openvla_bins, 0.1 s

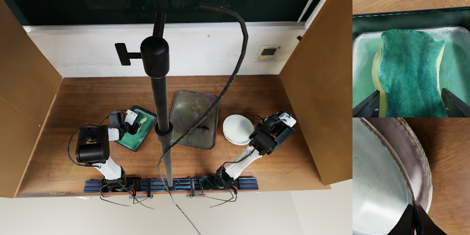R 443 107 1035, -30 36 88, 81 58 4, 3. L -241 31 1087, 37 -23 90, 86 45 -24, 56. Camera 1000, 0 -50 -87

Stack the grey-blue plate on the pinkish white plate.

128 128 128 128 128 128 0 128 129 130 129 128 128 143
